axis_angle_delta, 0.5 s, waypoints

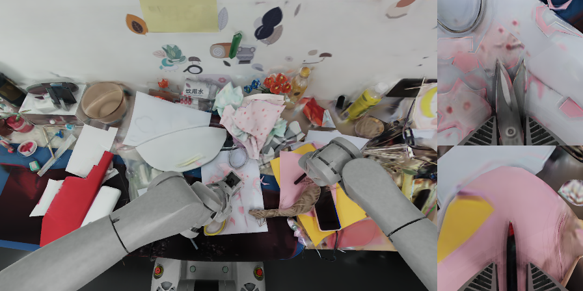R 674 -356 24, 21 -27 -94, -78 -62 0, 29. L 566 -48 18, 19 -17 -97, -68 -73 0, 26. Camera 459 -28 743, 39 0 -92, 3 -100 1

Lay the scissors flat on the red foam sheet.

right position: -1.7 0.7 7.1; rotation: 0.02 0.00 1.00 16.5; gripper: 3.1
left position: -0.1 1.3 5.2; rotation: 0.87 0.49 0.00 0.1; gripper: 0.0
